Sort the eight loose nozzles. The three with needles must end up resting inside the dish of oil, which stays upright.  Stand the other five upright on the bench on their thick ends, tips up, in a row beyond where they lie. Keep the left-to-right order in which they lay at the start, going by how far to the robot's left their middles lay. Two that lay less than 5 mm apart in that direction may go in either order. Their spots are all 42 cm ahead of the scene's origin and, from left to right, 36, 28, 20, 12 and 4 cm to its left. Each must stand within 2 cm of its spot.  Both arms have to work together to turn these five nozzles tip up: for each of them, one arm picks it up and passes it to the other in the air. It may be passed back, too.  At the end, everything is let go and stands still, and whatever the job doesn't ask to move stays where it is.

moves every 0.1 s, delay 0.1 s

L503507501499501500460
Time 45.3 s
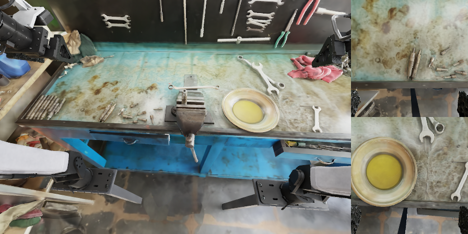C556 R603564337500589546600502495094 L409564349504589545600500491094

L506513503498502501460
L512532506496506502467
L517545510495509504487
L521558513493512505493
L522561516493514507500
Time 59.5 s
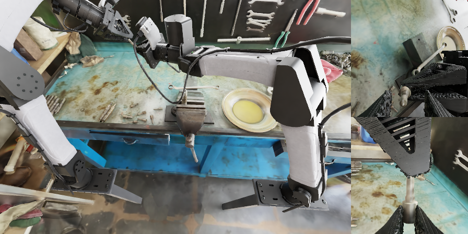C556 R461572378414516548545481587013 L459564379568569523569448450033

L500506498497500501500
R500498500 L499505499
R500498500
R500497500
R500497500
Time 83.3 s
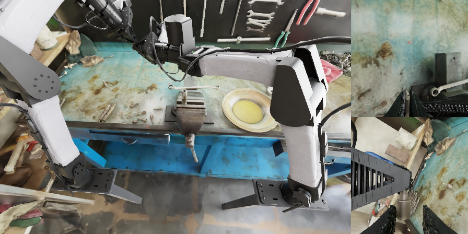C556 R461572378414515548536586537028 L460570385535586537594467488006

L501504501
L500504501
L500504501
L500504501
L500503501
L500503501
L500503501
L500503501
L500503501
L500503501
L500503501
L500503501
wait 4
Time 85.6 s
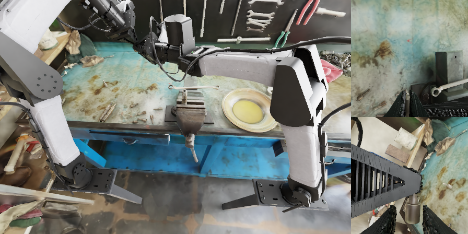C556 R461572378414515548536586537028 L462572385535587535594468487006

L501496499
L501496499
L501496499
L500496500
L500496500
L500496500
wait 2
L499501499
L499502499
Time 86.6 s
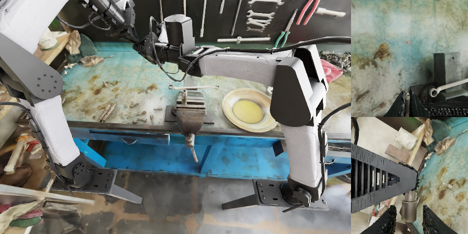C556 R461572378414515548536586537028 L462571385535586536594468486006

L499502498
L499502499
L499502499
L499502499
L499502499
L499502499
hold
hold
hold
hold
R501500500500500500472
R501500500500500500472
R500500500500500500488
R500500500500500500488
R500500500500500500488
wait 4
L500501499499500500529
L500500499499500500529
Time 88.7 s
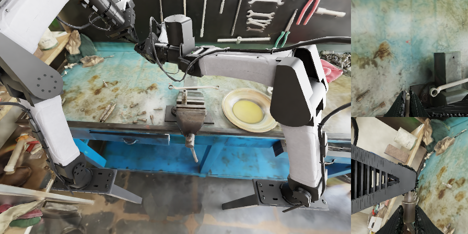C556 R461572378414516548536586536013 L462571385535587536594468486006

L500500500500500500520
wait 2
L500498501
R500499500504499498490 L498496503501500498500
R500499500508499496490 L497494504500499496500
R500499500519497489490 L497490502500503492500
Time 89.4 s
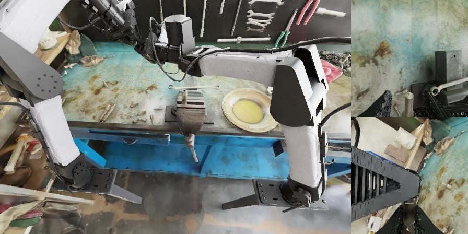C556 R461573378414516548537585538013 L462572385535587535594468487033

R500499500529495484490 L497486501500506487500
R500499500538494478490 L498484496500511484500
R500499500544493475490 L501481491501516482500
R500499500548492472490 L503482485503520483500
R500499500550492471490 L503484480504523484500
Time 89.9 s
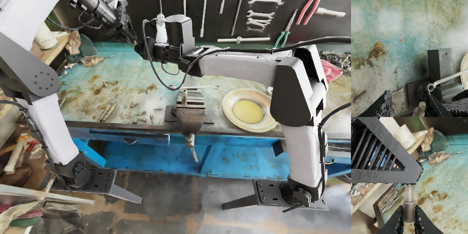C556 R461573378414516548549555568013 L458570386548582531588456481033

R500499500549492472490 L504487477506523487500
R500499500547492474490 L503486477508522490500
R500498500537494479490 L503487479508518492500
R501499500528496484490 L504486483508514494500
R501498500517497490490 L505486486506510494500
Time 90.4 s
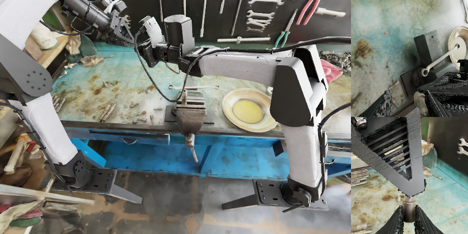C556 R461573378414516548549497587013 L458571381562576521576448461033

R501499500510499495490 L505484489505506495500
R501499500505499498490 L504483491504504495500
L503483492504503495500
L503483492504502495500
L503483492503502495500
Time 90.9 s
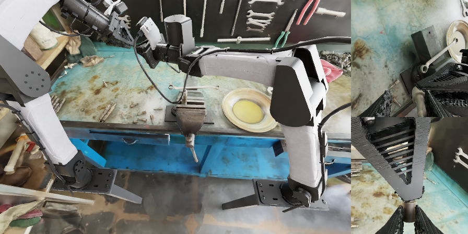C556 R461573378414516548546483587013 L458571380564575519574449456033

L503485494503502496500
L502490498502501497500
L501495500
L500497501
L500498501
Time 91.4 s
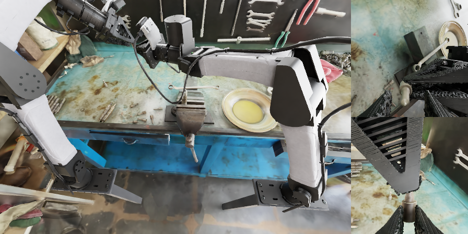C556 R461573378414516548546483587013 L459567378567572519571447454033

L500498501
L500498501
L500498501
hold
hold
hold
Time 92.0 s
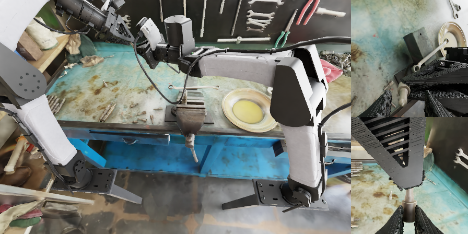C556 R461573378414516548546483587013 L459567378567571520570447453033

hold
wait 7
L500502500500500501466
L500502500500500501466
L500501500500500500487
L501500500500500499495
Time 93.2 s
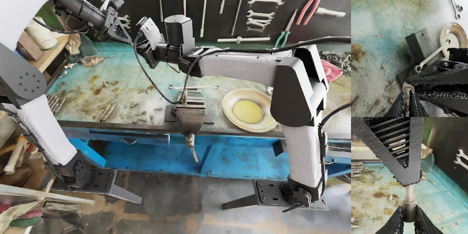C556 R461572378414516548545483587013 L458567379566572521571448454006

L501501500500500499495
L501500500500500499495
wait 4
R500500501500501500524
R500500501499501500524
R500500500500501500519
hold
hold
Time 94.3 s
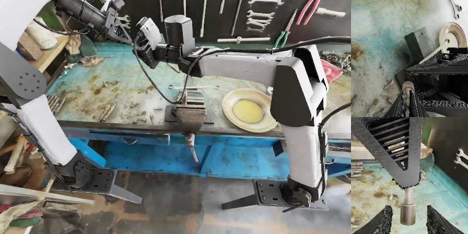C556 R461573378414516548545483587035 L458567378567572520571446455006

hold
R507499497 L493501504
R513498493 L486503508
R531495491501502499500 L469514518501497505495
R543490490503504500500 L454525528501494510495
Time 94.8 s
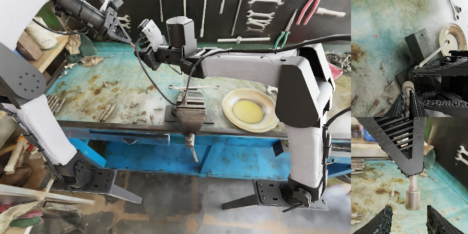C556 R464574375414518548545484588035 L457567379567571521571446454006

R560488507506511499500 L444546537500487519495
R571486526510517498500 L439564544499481528495
R573491545512521496500 L441580545499477534495
R572499554512522494500 L442589546499474537495
R566505559510519493500 L446592543500474535495
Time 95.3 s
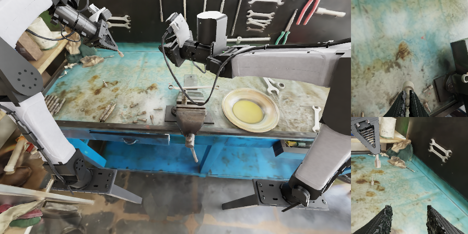C556 R486570378422517559556480580035 L439579388549581532586461466006

R563507560508516493500 L449588541502475533495
R557507559507512494500 L457583535503479527495
R550508559505509495500 L462578530503483521495
R532509548504505496500 L471568522503488515495
R517515537502501496500 L478561517503492511495
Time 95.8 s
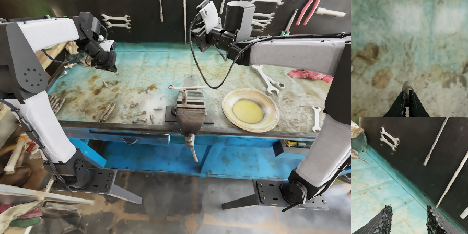C556 R515567402441514579574470561035 L424613397511592536599491491006

R503520521500498496500 L483550512501495508495
R495520513499497496500 L487544509498496507495
R492519509499496497500 L489535507497497506495
R491518509499497497500 L489531504496497506495
R492518509499497497500 L489526501496497506495
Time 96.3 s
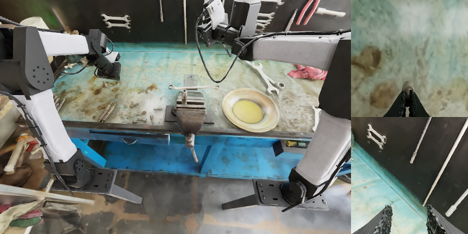C556 R520567407443513581575468558035 L422626399508592538600495493006

R492518509499497497500 L489523500496497506495
R494518508498498498500 L489521499496497506495
R495514505498498498500 L489521498495497506495
R497506502 L489521498495497506495
L489521498495497506495
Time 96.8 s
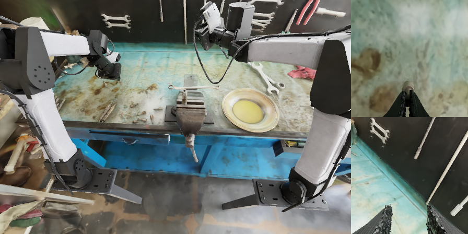C556 R519572409441516579573467560035 L422627400507592538600495494006

R500498500 L490518498496498505495
L493509500498498504495
L495503500
L497503500
L498503499
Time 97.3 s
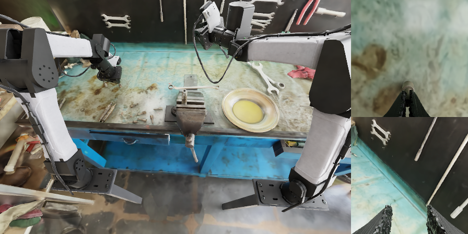C556 R518572409441515579572466560035 L420631399502594535600499496006

L499503499
L499503499
L500502499
L500502499
L500502499
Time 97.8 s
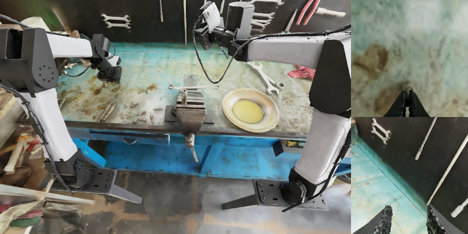C556 R518572409441516579572466561035 L419631399502594535600500496006

L500502498
L500502498
L501502498
L501502498499501499525
L501502497499501499525
L501501497499501499518
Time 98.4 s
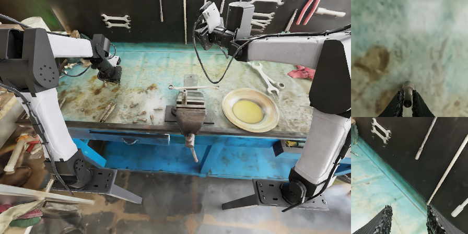C556 R518572409441516579572466561035 L419632400501594534600500496021

L501494499
L501491500
L501492500
L501484497
L502476494
L506460485501504500500
L510444477501508501500
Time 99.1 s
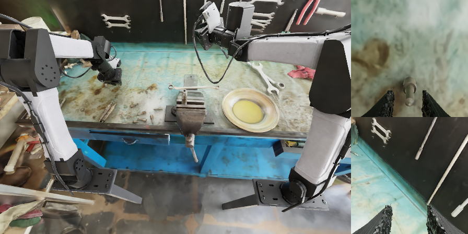C556 R518572409441516579572466561035 L419633398501595532600500497029

L523446460497526504500
L535456445493543508500
L549481434487558511500
L555502427483565513500
L550526433482562512500
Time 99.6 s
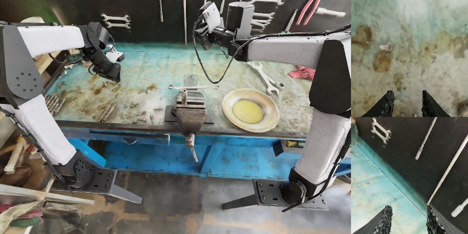C556 R518572409441516579572466561035 L428617384503596527591508460029

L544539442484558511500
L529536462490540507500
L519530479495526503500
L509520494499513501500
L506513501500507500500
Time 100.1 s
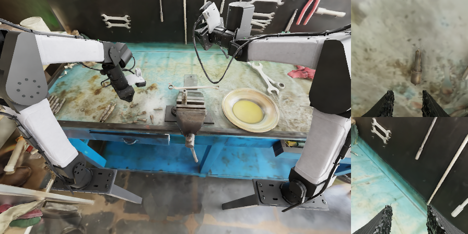C556 R518572409441516579572466561035 L442628365502600508555505417029

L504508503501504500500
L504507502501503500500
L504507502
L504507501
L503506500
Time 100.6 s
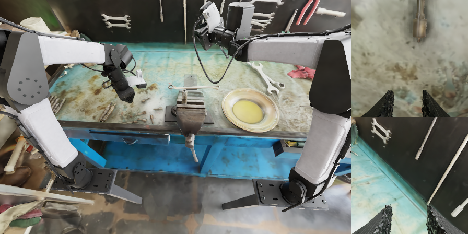C556 R518572409441516579572466561035 L442630366502600509553506415029

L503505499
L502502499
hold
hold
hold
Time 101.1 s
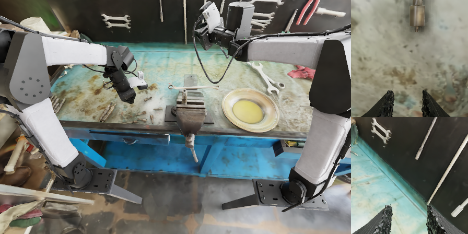C556 R518572409441516579572466561035 L443631365502600508551506414029

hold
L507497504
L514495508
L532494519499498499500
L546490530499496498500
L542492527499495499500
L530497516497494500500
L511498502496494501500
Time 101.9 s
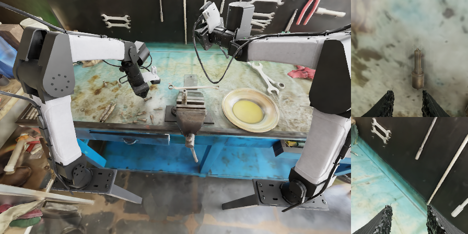C556 R518572409441516579572466561035 L456631375504599510549507413029

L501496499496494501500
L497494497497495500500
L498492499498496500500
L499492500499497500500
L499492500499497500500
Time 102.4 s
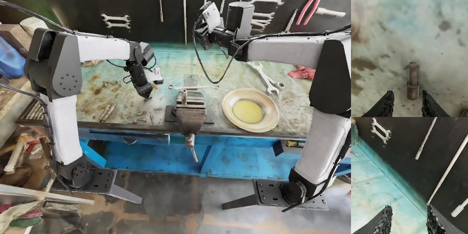C556 R518572409441516579572466561035 L459633375503600507551505414029

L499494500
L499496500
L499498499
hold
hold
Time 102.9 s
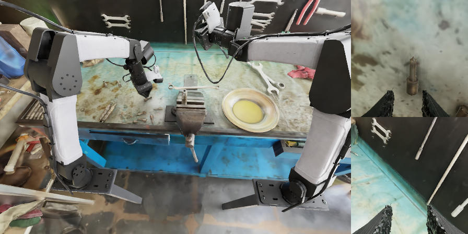C556 R518572409441516579572466561035 L459631375502600506553504415029

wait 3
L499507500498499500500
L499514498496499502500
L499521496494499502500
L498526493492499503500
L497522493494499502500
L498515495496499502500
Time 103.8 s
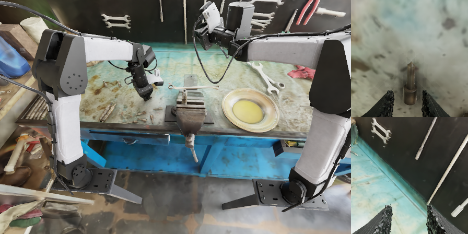C556 R518572409441516579572466561035 L459637374500600502554501416029

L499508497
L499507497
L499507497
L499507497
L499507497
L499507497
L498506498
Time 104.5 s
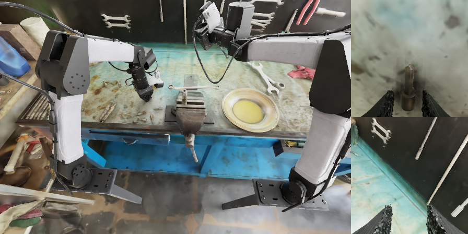C556 R518572409441516579572466561035 L459638374499600500555500416029

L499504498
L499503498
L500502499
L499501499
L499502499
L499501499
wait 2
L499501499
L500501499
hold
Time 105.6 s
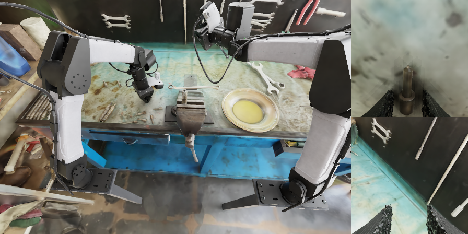C556 R518572409441516579572466561035 L458639373499600499555500416029

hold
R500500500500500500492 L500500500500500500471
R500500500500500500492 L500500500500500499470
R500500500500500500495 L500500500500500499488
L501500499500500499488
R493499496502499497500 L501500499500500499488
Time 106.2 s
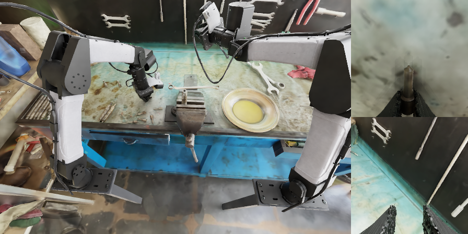C556 R518572409441516579572466561028 L458639373499600499555500416013

R485500492505497495500
R466500482513492484500 L501493501501500499490
R448500471521486474500 L503487503503500498490
R437500465531482465500 L500467507505499496490
R436500464538479459500 L497448511507498495490
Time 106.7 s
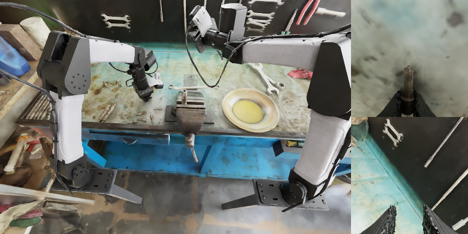C556 R508572403435516575559448562028 L458639373499600499555500416013

R442500469544479457500 L489423511508497493490
R445500472548478456500 L482400513510496491490
R443507473549478457500 L475388510512496489490
R438516470549477457500 L471389503512497488490
R435523467546478459500 L472394495510497487490
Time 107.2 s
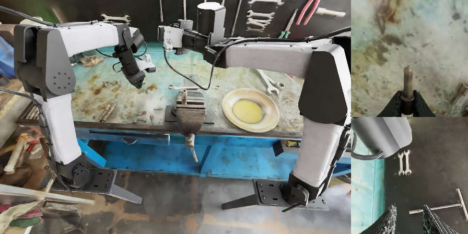C556 R484566390423510563509404526028 L452617378506600508560503420013

R434525465544479462500 L476399492510497486490
R447524472533484471500 L490407491511497485490
R461524480523488479500 L502413489512496484490
R480524491511494486500 L515434487510498487490
R490524497504497490500 L523451487509499489490
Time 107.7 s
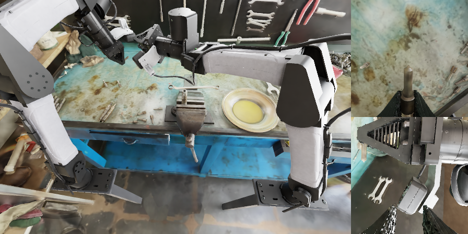C556 R463566378414510551475406477028 L444587380519596521567503426013

R495524500500498493500 L519466488506500492490
R497523502498499495500 L514472491506500494490
R497522502497499496500 L507473494506500495490
R497522502497499496500 L504474495506499496490
R497520501497499497500 L504474495506500496490
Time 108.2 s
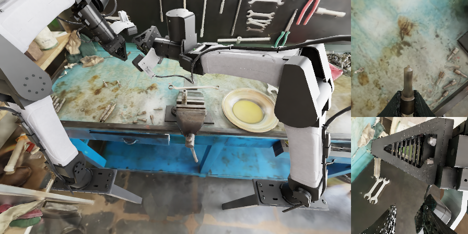C556 R462568378414512550471408472028 L448583378524595522568500427013

R498514500497499498500 L504474495507500496490
R499506499 L504475496507501496490
L503480498506501497490
L503489500503501498490
L501499501
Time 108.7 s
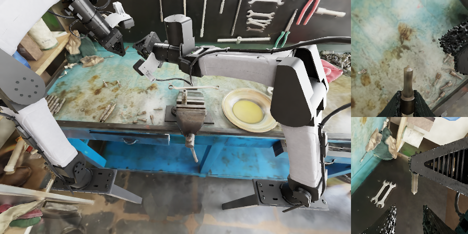C556 R461572378414515549469409474028 L449576376527592527568502427013

L501505501
L500505502
L500505502
L500505502
L500505502
L500505502
L500505502
L500505502
L500505502
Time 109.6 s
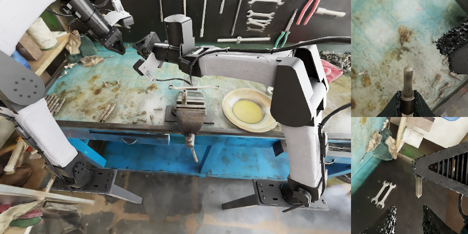C556 R461572378414515549469408475028 L449575376528592528568502427013

L500504501
L500502501
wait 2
L506501497500502500490
L512501495500504500490
L518501491500506500490
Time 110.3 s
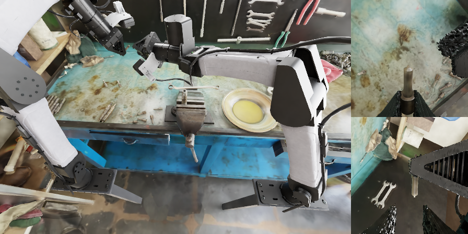C556 R461572378414515549469408475028 L450576376527592527567501426013

L521501490500508500490
L516501491500506501490
L511501493500504500490
L505501496
L501501498
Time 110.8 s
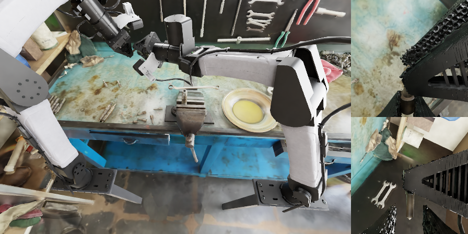C556 R461572378414515549469408475028 L457576373529592525562501421013

L500501498
L500501498
L500501498
L500501498
L500501498
hold
L501498499
L501497500
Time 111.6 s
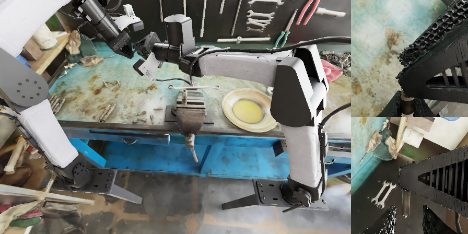C556 R461572378414515549469408475028 L457577373529593523562500421013

L501497500
L500497500
L500496500
L500496501
L501495501
L500495501
L500495500
L500496500
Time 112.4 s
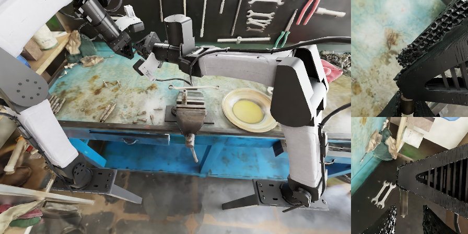C556 R461572378414515549469408475028 L457578373529593523561500421013

L500497500
L500498500
hold
hold
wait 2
R500499500500500500472
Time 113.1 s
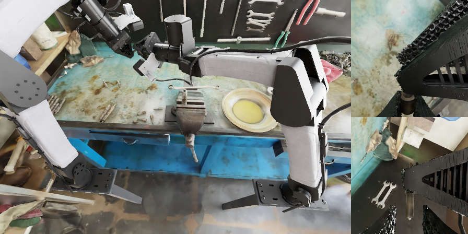C556 R461573378414516549469408475028 L457577373529592524561501421013

R500499500500500500472
R500499500500500500491
R500499500500500500495
R500499500500500500495
R500499500501500500495
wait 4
L500500500500500501530
L500500500500500501530
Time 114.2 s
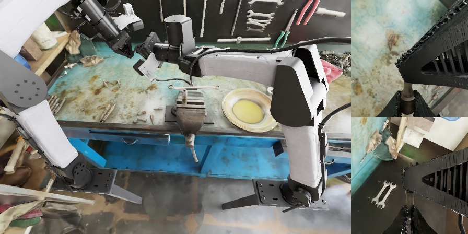C556 R461573378414516549469408475006 L457577373530592524561501421016

L500500500500500501523
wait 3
L492503498
L485506494
R505503497 L476510488
R510508493 L470513483
